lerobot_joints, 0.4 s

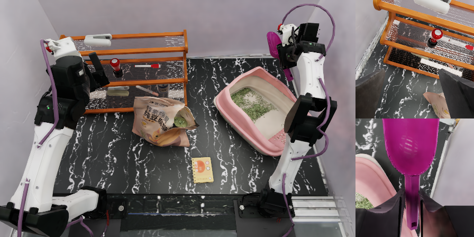R joints -14 125 122 -45 -10 -29, 546 -430 185, 69 1 -73, 25 -94 23, 21. L joints -11 66 83 -40 -26 -17, 332 305 356, 89 28 -35, 33 -94 10, 87. Camera -166 10 934, 51 1 -86, 0 -100 -1
{"right_j1.pos": -14.2, "right_j2.pos": 124.8, "right_j3.pos": 121.9, "right_j4.pos": -45.4, "right_j5.pos": -10.4, "right_j6.pos": -28.7, "right_grip.pos": 24, "left_j1.pos": -11.1, "left_j2.pos": 66.4, "left_j3.pos": 82.9, "left_j4.pos": -39.6, "left_j5.pos": -26.5, "left_j6.pos": -16.5, "left_grip.pos": 100}

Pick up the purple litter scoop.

{"right_j1.pos": -17.7, "right_j2.pos": 136.0, "right_j3.pos": 133.5, "right_j4.pos": -50.8, "right_j5.pos": -13.5, "right_j6.pos": -25.2, "right_grip.pos": 0, "left_j1.pos": -11.1, "left_j2.pos": 66.4, "left_j3.pos": 82.9, "left_j4.pos": -39.6, "left_j5.pos": -26.5, "left_j6.pos": -16.5, "left_grip.pos": 100}
